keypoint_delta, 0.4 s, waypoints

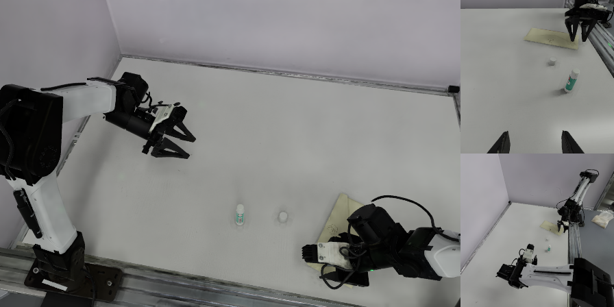R 208 834 303, -55 82 14, -5 14 -99, 45. L -106 711 548, 87 44 -22, -25 0 -97, 47. Camera 863, 0 80 59, 100 0 0

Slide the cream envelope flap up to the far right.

R504514501506509494506504485 L500500500499500496501500504
